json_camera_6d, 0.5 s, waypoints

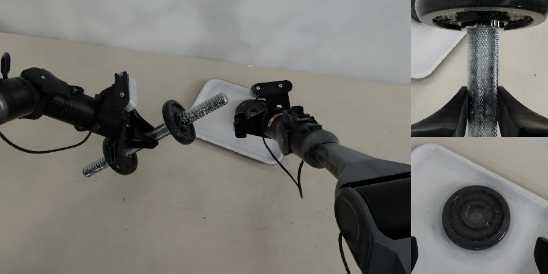R 135 -45 799, -11 -19 98, 99 -13 9, 106. L -111 0 673, 71 31 63, 16 80 -58, 25. Camera 724, 0 -54 -84
{"right": {"position": [0.135, -0.045, 0.799], "rotation": [-0.109, -0.974, -0.197, 0.988, -0.128, 0.086], "gripper": 0.106}, "left": {"position": [-0.111, 0.000, 0.673], "rotation": [0.681, -0.515, -0.519, 0.160, 0.798, -0.581], "gripper": 0.025}}

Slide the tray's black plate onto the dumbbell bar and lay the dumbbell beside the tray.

{"right": {"position": [0.127, -0.068, 0.841], "rotation": [-0.110, -0.974, -0.197, 0.988, -0.129, 0.084], "gripper": 0.106}, "left": {"position": [-0.111, 0.000, 0.672], "rotation": [0.681, -0.515, -0.520, 0.160, 0.798, -0.581], "gripper": 0.000}}
